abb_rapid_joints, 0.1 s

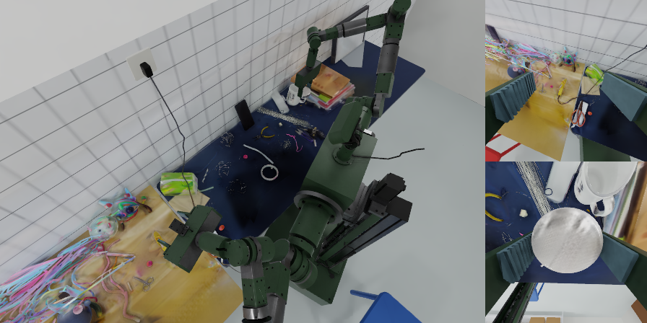R joints 65 40 -66 -108 124 75 43, 305 -506 186, -3 0 -100, -23 -97 1, 70. L joints -129 23 76 -142 -105 74 -57, 338 482 445, 77 1 -64, 4 -100 3, 86. Camera 51 574 1162, 27 -45 -85, -86 -51 0
T_ROB_R: MoveAbsJ [64.9,40.3,-66.3,-108.3,123.8,74.6,43.3], vmax, fine, tool0;
T_ROB_R: g_MoveTo 69.9;
T_ROB_L: MoveAbsJ [-128.9,22.8,75.8,-141.7,-105.4,74.4,-57.4], vmax, fine, tool0;
T_ROB_L: g_MoveTo 86.0;

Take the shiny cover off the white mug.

T_ROB_R: MoveAbsJ [53.1,30.8,-58.0,-113.1,112.1,74.9,47.7], vmax, fine, tool0;
T_ROB_R: g_MoveTo 29.5;
